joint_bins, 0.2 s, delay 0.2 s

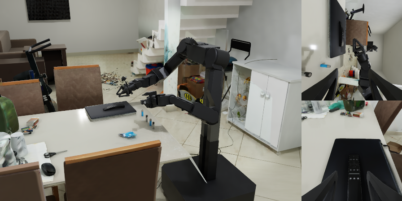R joints -25 39 43 -99 -45 -34 26, 533 -251 139, 90 8 -42, 8 -100 0, 49. L joints 16 -17 -17 106 100 31 -49, 436 46 192, 41 -89 -22, 2 -23 97, 52. Camera 994 1682 813, -33 -88 -34, -94 35 0

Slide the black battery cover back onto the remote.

128 128 128 128 128 128 128 127 128 128 128 128 128 128 128 132
